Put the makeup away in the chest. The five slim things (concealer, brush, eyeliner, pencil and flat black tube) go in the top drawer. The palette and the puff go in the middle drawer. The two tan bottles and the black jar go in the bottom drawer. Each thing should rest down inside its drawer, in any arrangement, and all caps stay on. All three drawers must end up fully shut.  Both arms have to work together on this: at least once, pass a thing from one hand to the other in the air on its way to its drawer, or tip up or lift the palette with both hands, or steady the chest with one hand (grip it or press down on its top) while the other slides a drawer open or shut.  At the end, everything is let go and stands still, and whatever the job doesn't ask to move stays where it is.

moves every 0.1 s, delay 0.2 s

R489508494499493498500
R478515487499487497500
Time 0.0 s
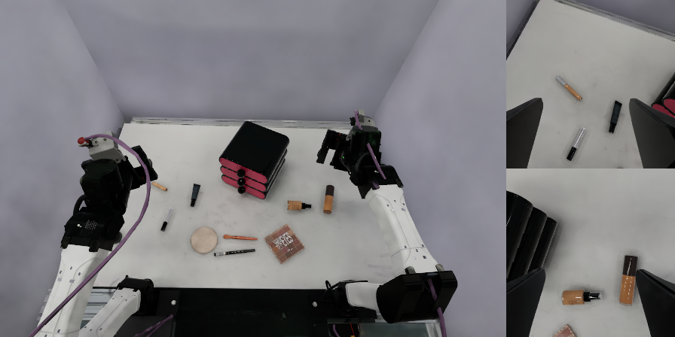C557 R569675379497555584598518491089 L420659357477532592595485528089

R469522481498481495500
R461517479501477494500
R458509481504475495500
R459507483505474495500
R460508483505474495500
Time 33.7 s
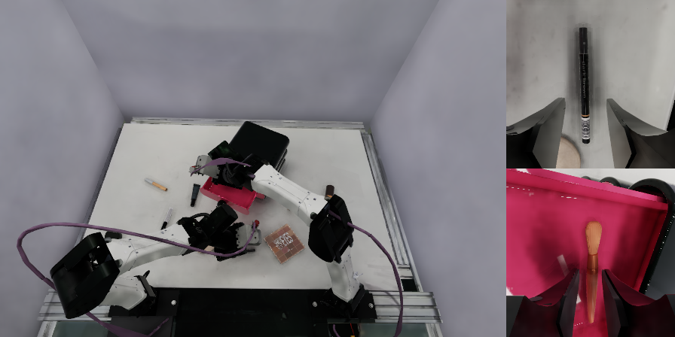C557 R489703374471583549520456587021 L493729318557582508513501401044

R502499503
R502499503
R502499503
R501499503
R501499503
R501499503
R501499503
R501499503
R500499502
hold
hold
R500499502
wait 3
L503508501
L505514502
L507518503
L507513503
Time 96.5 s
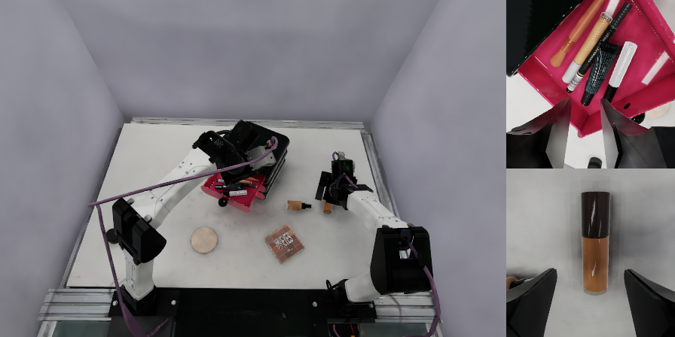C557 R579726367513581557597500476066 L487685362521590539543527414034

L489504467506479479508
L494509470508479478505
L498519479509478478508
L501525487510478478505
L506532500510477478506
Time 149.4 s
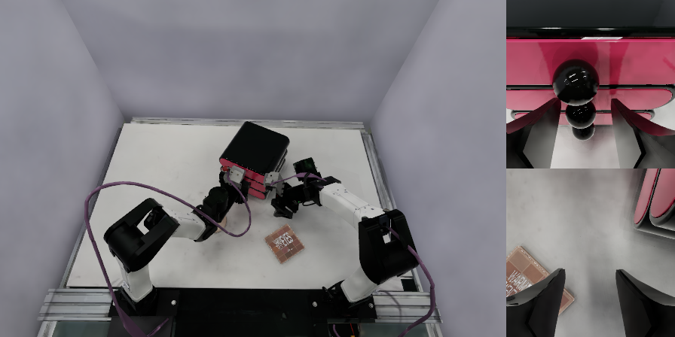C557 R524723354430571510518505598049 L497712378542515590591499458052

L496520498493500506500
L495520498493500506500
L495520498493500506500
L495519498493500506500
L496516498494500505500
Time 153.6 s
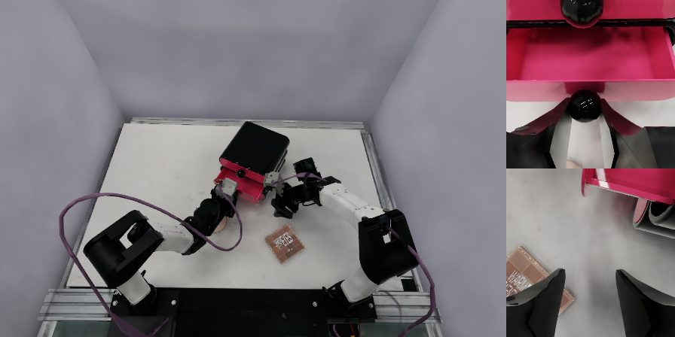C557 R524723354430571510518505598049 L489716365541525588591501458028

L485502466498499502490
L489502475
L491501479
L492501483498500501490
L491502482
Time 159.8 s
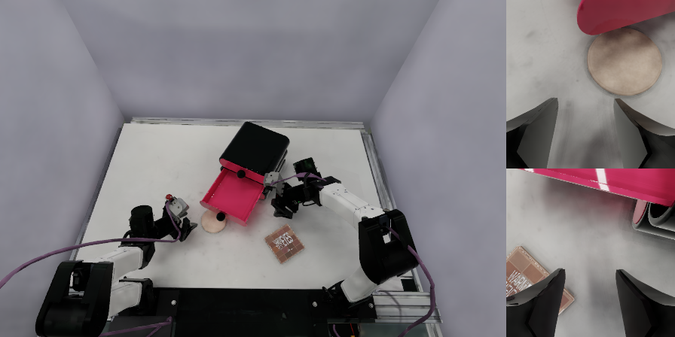C557 R524723355431571510519505598049 L452728346562542566573501432058

R478497478502519500500 L480480523500489501500
R470494489504524501500 L477488525498488500500
R463497488503529500500 L475496524496488500500
R459498487503532501500 L476497524497488500500
R459495493503535501511 L482496520498491500500
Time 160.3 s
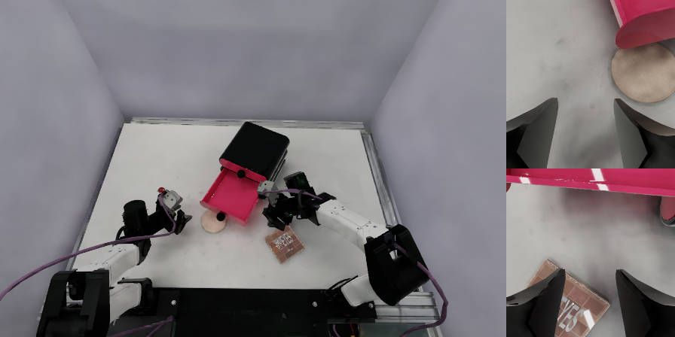C557 R517725343437575521537505593049 L445723353555541573580502439058

R460495497504537502511 L485495518499492500500
R461496499504538502515 L488493517500493500500
R458496502504539502508 L489492516501494500500
R456493504505539502513 L492491514501495501500
R457491503505539503508 L493490513502495501500
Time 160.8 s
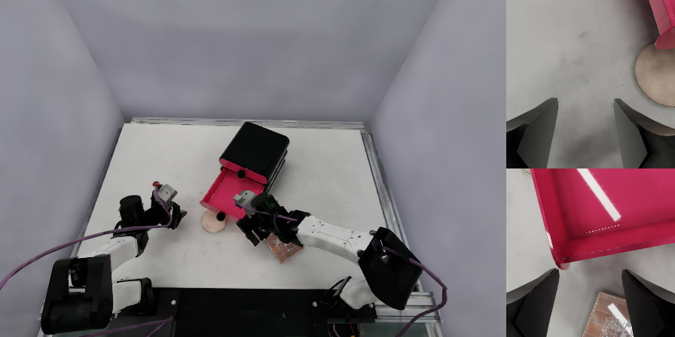C557 R503727336448577537562503578063 L441725356551543574583500444058

R461493499504538501513 L494489512502496501500
R463495495504537501508 L495491511502496500500
R462495492504536501513 L495491510502496500500
R463496490504535501507 L495491510502496500500
R478496494504527500505 L496491509502497500500
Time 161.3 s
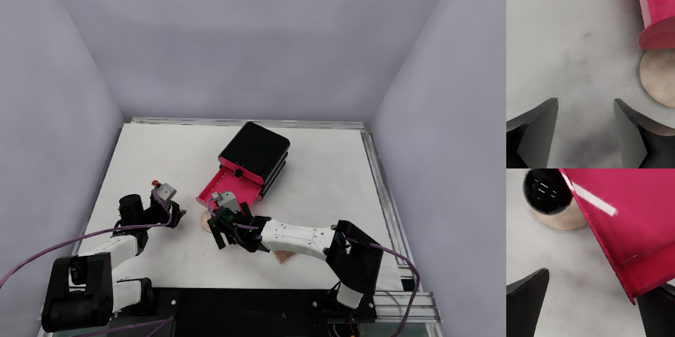C557 R486726334468577555587501550082 L440725356550543575583500445058

R481497492503521500500 L497494507
R485498488503515499500 L498497503
R481497487503511499500
R484498488504507500500
R490499491504505498500
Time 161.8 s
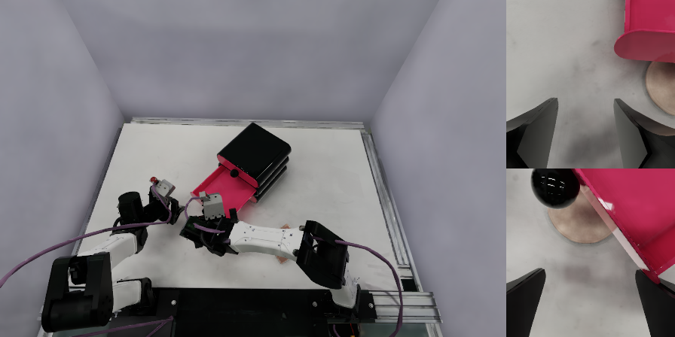C557 R474725332484576562597500525088 L439722359548542577585501447058

R495499496505505497500
R493498498505504498500
R493499497505503498500
R494499496505502497500
R493498497505502498500
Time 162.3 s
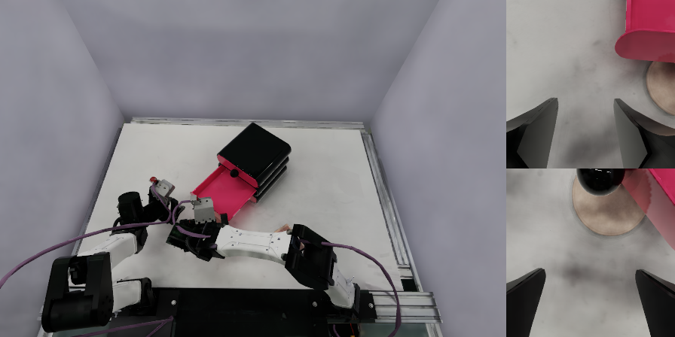C557 R468725328485577562598502521088 L439722359547542577585501448058

R494498497505502498500
R495499497505501497500
R497498498505501497500
R499499499506501498500
R502499500506502498500
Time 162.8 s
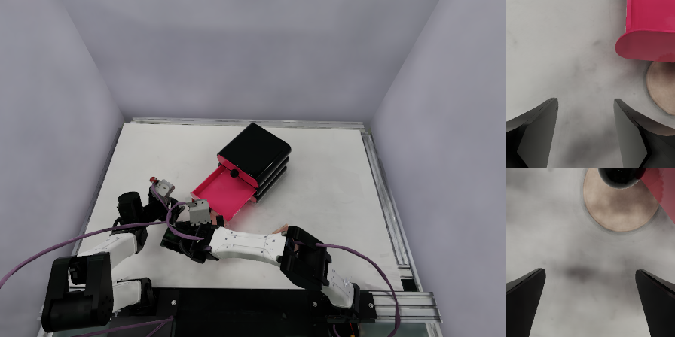C557 R465725327485577562598502521088 L439722359547542577585501448058

R503499500506502498500
R503499501505501498500
R503499501505501498500
R503499500505501497500
R503500500504501498500
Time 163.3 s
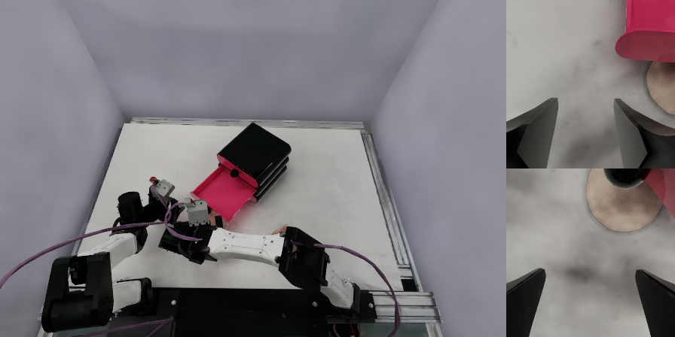C557 R464725327486576563598502521088 L439722359547542577585501448058

R503501501
R501502502
R501502502
R501503501
R501502500
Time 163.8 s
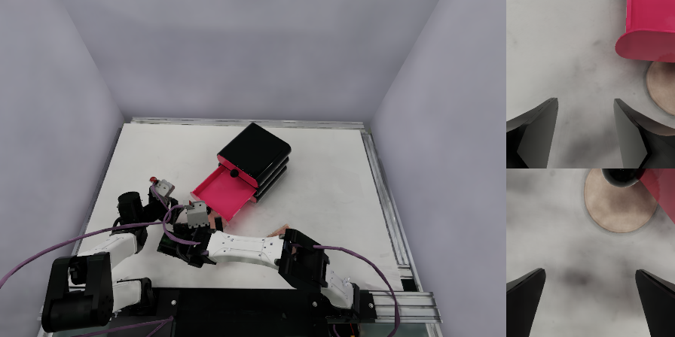C557 R465724327487574566598499520088 L439722359547542577585501448058

hold
hold
R504495509504505500500
R508489517510511500500
R511483525515516501500
R511477530518519501500
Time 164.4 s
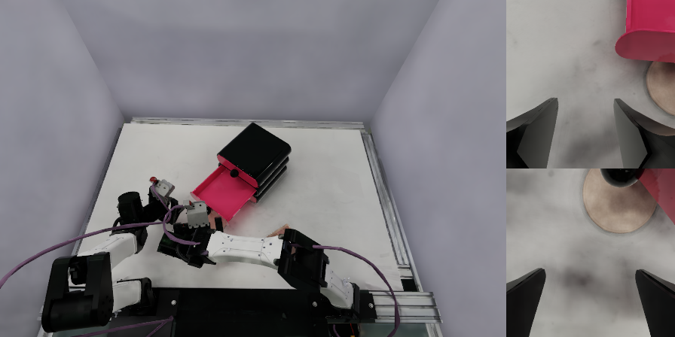C557 R465725327489573567598498518088 L439722359547542577585501448058

R513475534519517502500
R517476537519516502500
R524482539517512501500
R528487542515509500500
R531490543513506500500
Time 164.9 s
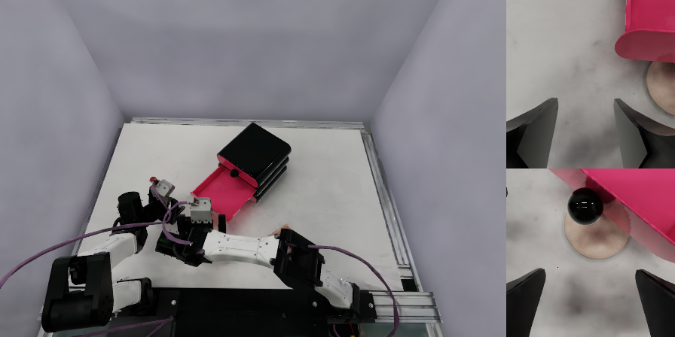C557 R469720335501559581600497501088 L439722359547542577585501448058

R528482544513504502500
R523472544515502505500
R520467545516502506500
R519468545516501506500
R519470546516501505500
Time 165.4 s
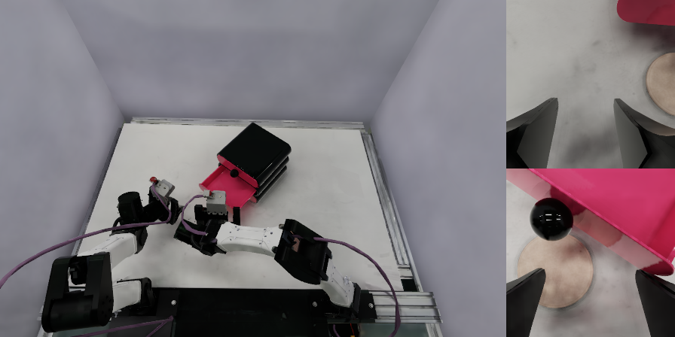C557 R482725348510550586599491494088 L439722359547542577585501447058

R517470543515501506500
R514470540514501506500
R510470535511501506500
R508470531510500506500
R506470526508500507500
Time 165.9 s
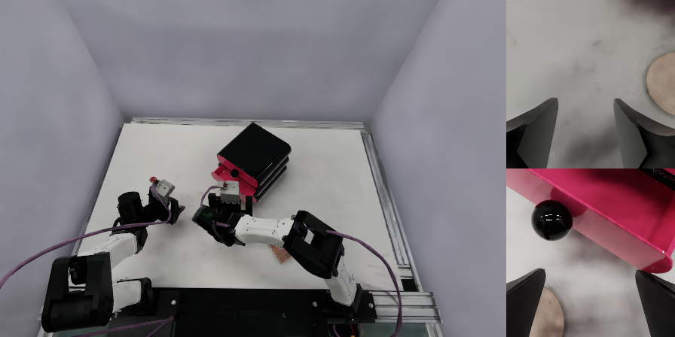C557 R491724361511541591599491492088 L439722359547542577585501447058

R507472522506499506500
R506472519505498506500
R506474516504497506500
R506476514504496506500
R504477513503495506500
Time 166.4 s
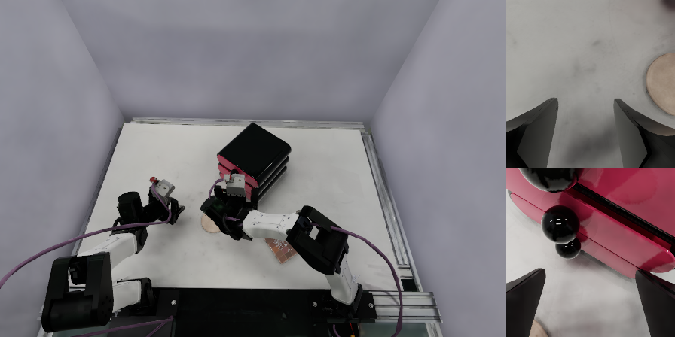C557 R496723368512537592599492490088 L439722359547542577585501447058

R504478513503496506500
R507478515503497505500
R508478516503498505500
R508479515503497505500
R507479514504498505500
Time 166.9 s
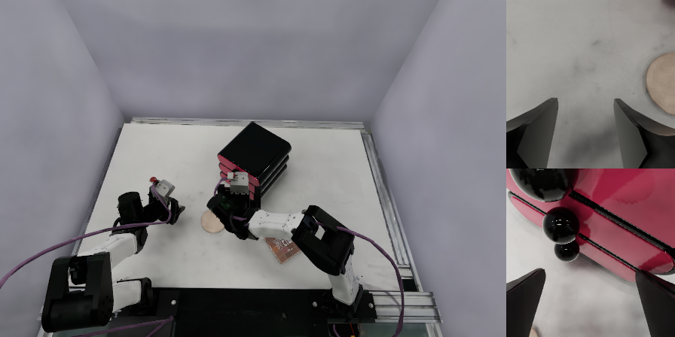C557 R497722369508537593600493494088 L439722359547542577585500447058

R506479513504498505500
R504479511504498505500
R502479510503498505500
R502479510503499506500
R502480510503499505500
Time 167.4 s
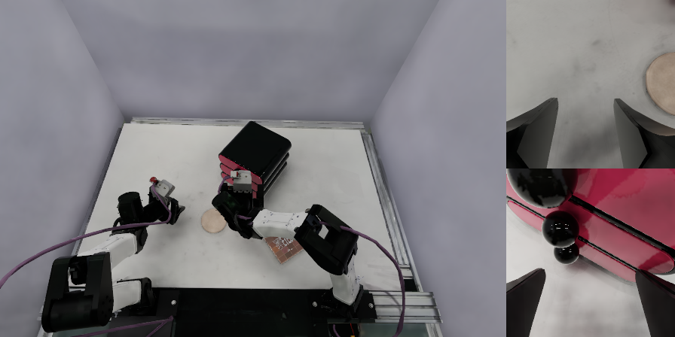C557 R499722371507537593600492496088 L439722359547542577585500447058

R501479510503499505500
R501480509503500505500
R499484506503500504500
R498490503503500503500
R497497501
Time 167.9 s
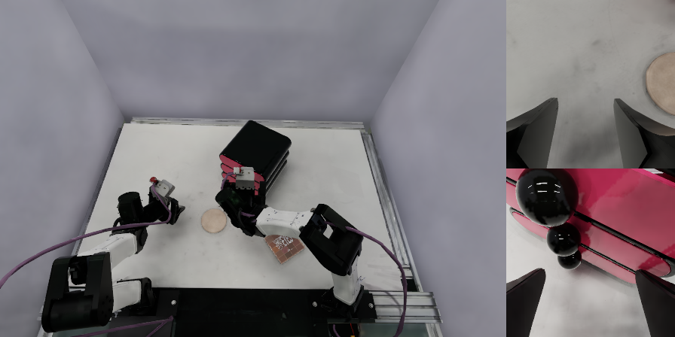C557 R500718373505536593600496496088 L439722359547542577585500447058

R498501500
R499503499
R500504498
R500504498
R500504498
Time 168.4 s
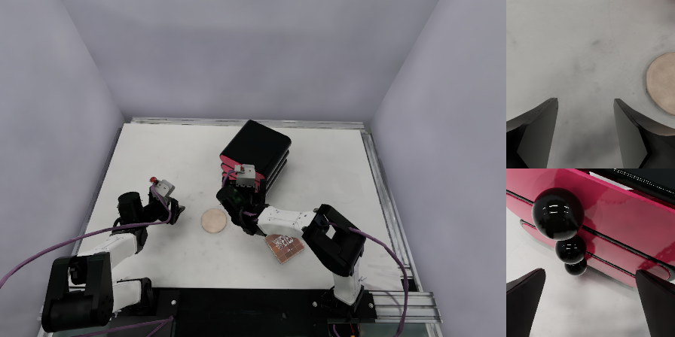C557 R500716374504534594600498497088 L439722359547542577585500447058

R500504498
R500504498
R500504498
R501503499
R501503499
R502503500
R501503499
R502503500
R502503499
R502503500
R501503500
R494504488498501499500
R487505477497501499500
R480507468495502499500
R469508463494501500500
R464506464493502501500
R466508465493503501500
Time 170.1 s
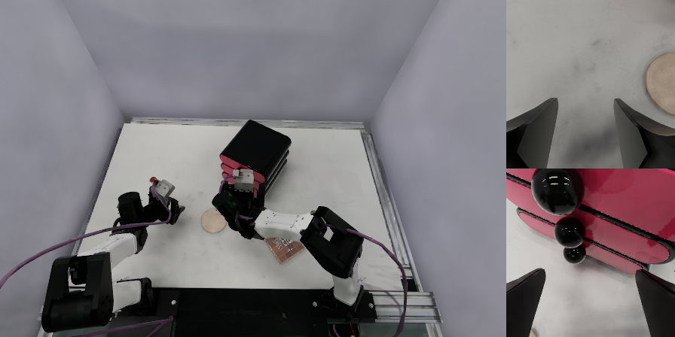C557 R498718368507535593600497494088 L439722359547542577585500447058

R470511465492504501500
R473512463492504500500
R475512462491504499500
R476511462491504499500
R485508471493503499500
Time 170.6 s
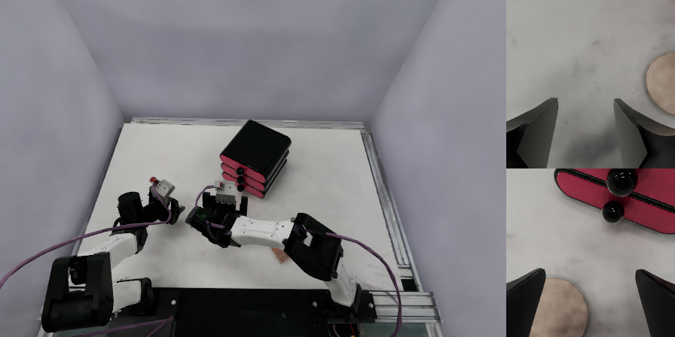C557 R484720357508541591600499491088 L439722359547542577585500447058

R489507473494503498500
R491507475494503498500
R486504476494503498500
R489503478495501498500
R493503479495501498500
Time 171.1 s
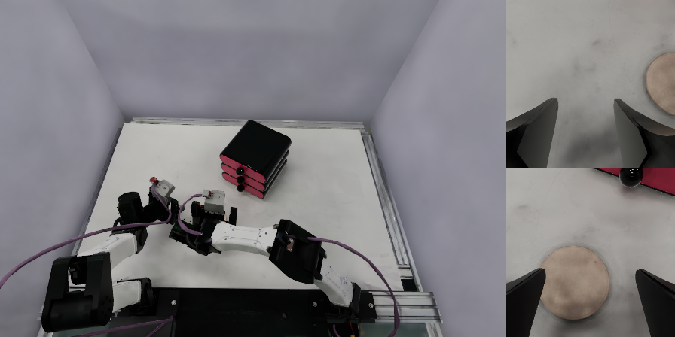C557 R476724349512546588599500487088 L439722359547542577585500447058

R496503481496500497500
R493502483496500498500
R492502483496500498500
R493502483496500498500
R493501483496500499500
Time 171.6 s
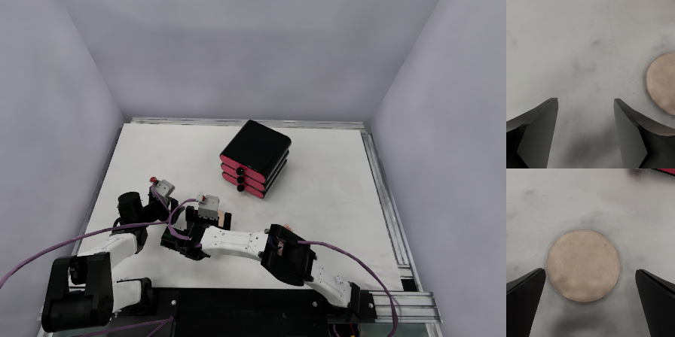C557 R473725344514547587599499485088 L439722359547542577585500447058

R494501484496499498500
R495501484496499498500
R496501486496499498500
R498501488496499498500
R499501489496499498500
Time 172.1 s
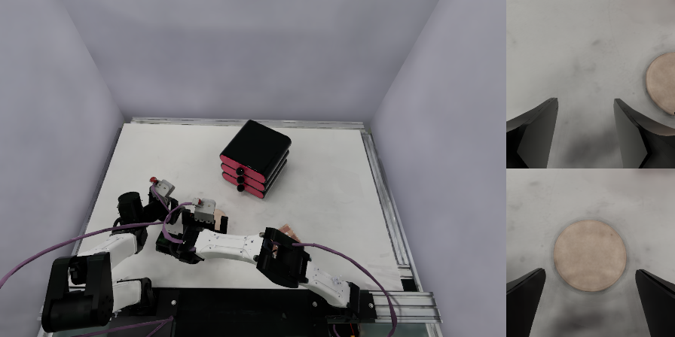C557 R470726342514547587599500484088 L439722359547542577585500447058

R499500490497499499500
R498500491497499499500
R498500491497499499500
R498500491497498499500
R499501493497499499500
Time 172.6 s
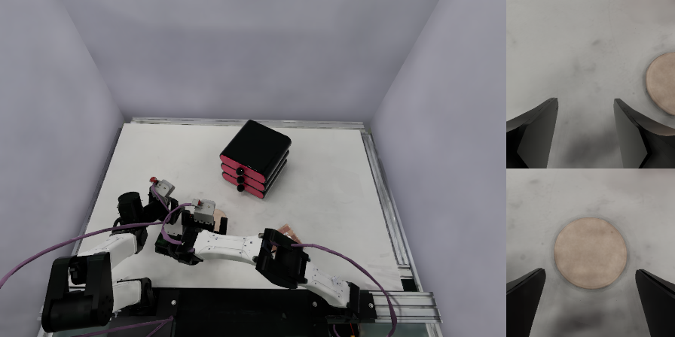C557 R470725341515547587599500484088 L439722359547542577585500447058

R500502495497499499500
R501502498
hold
hold
hold
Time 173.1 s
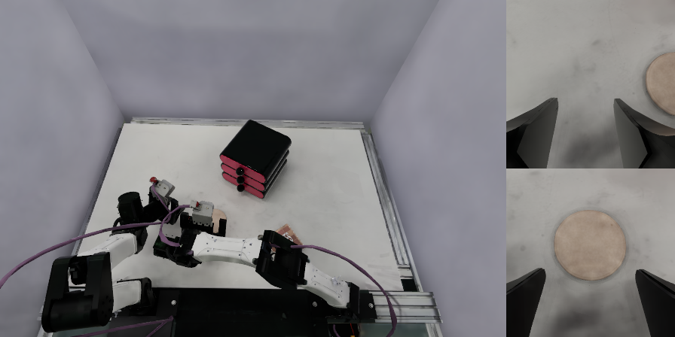C557 R470725339514549586599498485088 L439722359547542577585500447058

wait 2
R501509506
R502518511
R504524516
R505527518
R504525519
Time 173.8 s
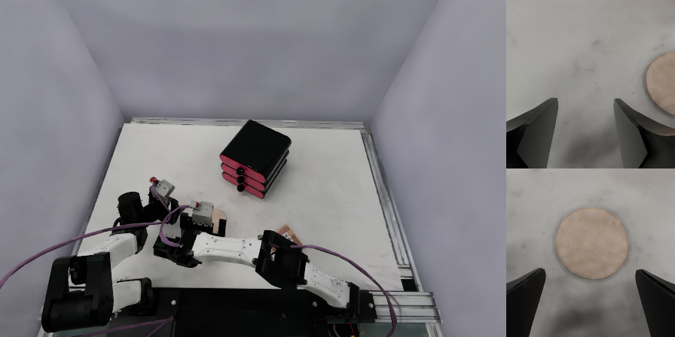C557 R469727339513550586599498486088 L439722359547542577585500447058

R502521517
R501519513
R501515508
R503512509
R504509511
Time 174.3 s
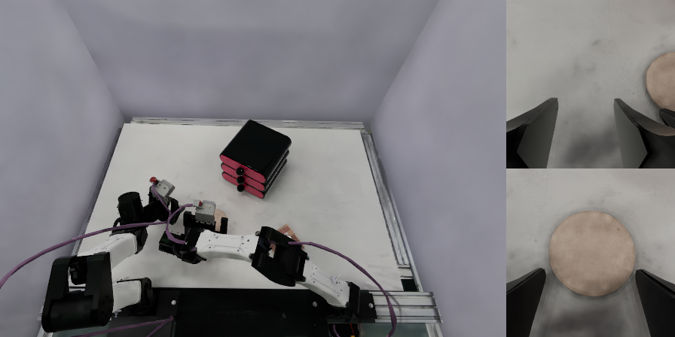C557 R470734343513550586599498486088 L439722359547542577585500447058

R505508514
R505507513
R505507512
R505507510
R505507508500501499460
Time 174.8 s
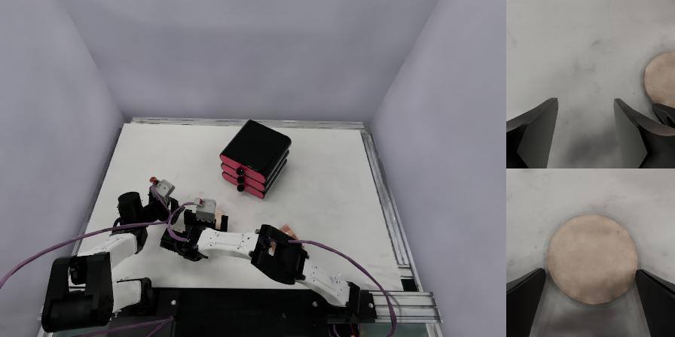C557 R470735346513550586599498486088 L439722359547542577585500447058

R505507507500501499460
R505506506500501499460
R505506505500501499460
R505506505500501499460
R505506505500501499468
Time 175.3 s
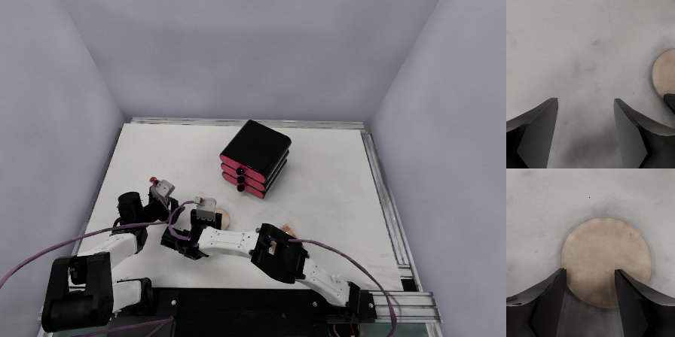C557 R470735347513550586599498487032 L439722359547542577585500447058

R505506504500501499490
R504505503
R502504501
R502503500
R502503500
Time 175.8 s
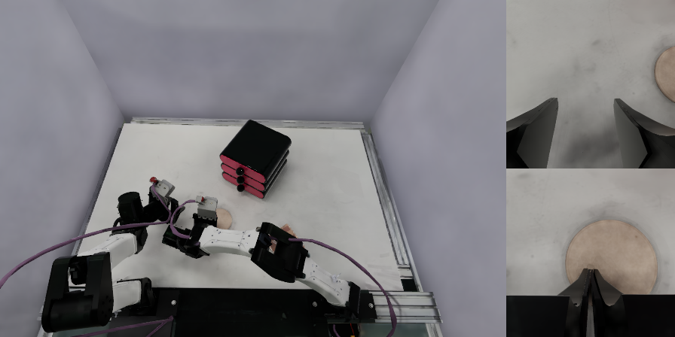C557 R471736348513550586599498486000 L439722359547542577585500447058

R502502500
R501502500
R502502500
R501502500
R501502500
R501502500
R501502500
R501502500
R501502500
R501502500
R501502500
R501500500
R501498500
R501498500499500499540
R501497500499500500540
R501498500499500500540
R500498499499499500540
R500498498499499500540
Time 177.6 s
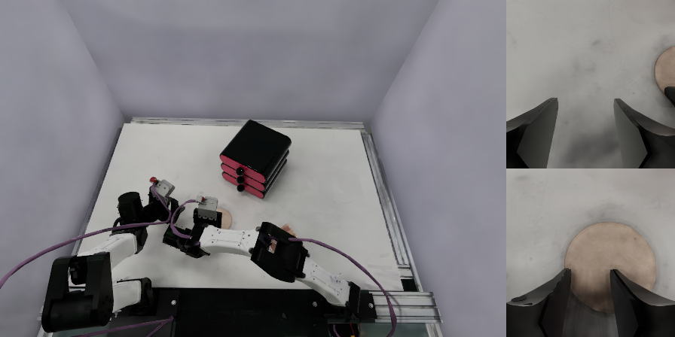C557 R471736348514549586599498485041 L439722359547542577585500447058

R500498497499499500535
R501498497499500499512
R500498497499500500507
R500497498
R498497498
